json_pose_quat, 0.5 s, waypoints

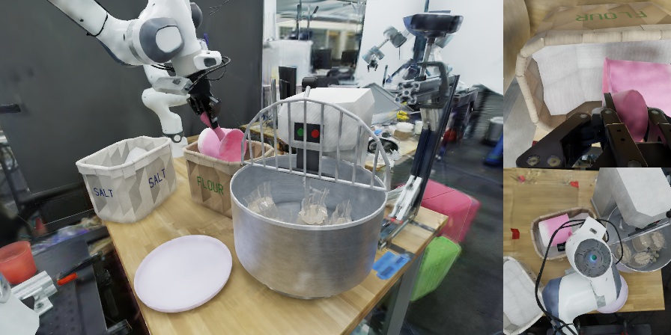R 574 191 325, 29 9 -95, -21 98 3, 22. Camera 218 -506 508, 54 74 -40, 80 -60 -4
{"arm": {"position": [0.574, 0.191, 0.325], "rotation": [0.152, -0.103, 0.983, 0.031], "gripper": 0.022}}

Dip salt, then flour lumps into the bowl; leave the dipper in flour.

{"arm": {"position": [0.549, 0.193, 0.276], "rotation": [0.199, -0.127, 0.972, 0.021], "gripper": 0.000}}
